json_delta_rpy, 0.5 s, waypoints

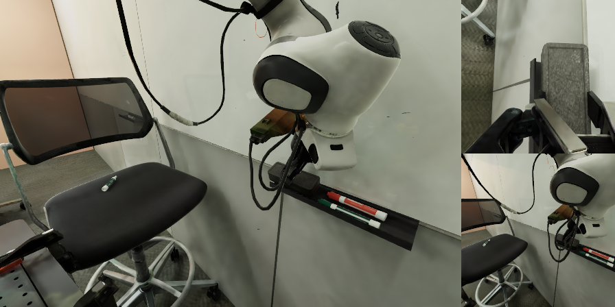R 637 -227 57, 43 36 -83, 91 -17 39, 47. Camera 169 -375 306, 75 55 -38, 59 -81 -1

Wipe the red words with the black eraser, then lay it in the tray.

{"arm": {"position": {"x": 0.8, "y": -2.9, "z": -7.3}, "rotation": {"roll": -0.8, "pitch": 0.2, "yaw": -0.3}, "grip": 0.07}}
